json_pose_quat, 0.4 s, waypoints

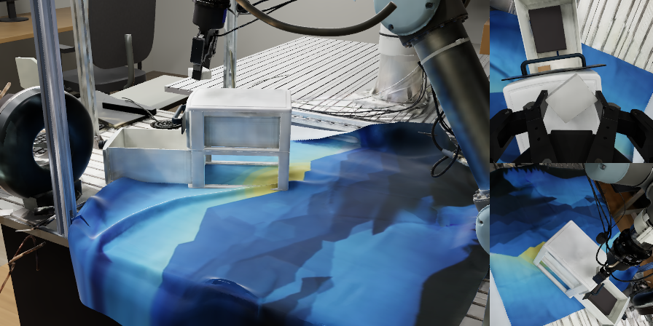R 768 -29 250, 16 5 -99, 30 -95 0, 64. Camera 33 1107 564, 44 -82 -37, -88 -48 1
{"arm": {"position": [0.768, -0.029, 0.250], "rotation": [0.011, -0.985, -0.150, -0.084], "gripper": 0.064}}

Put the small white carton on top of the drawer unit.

{"arm": {"position": [0.754, -0.038, 0.244], "rotation": [0.017, -0.979, -0.184, -0.086]}}
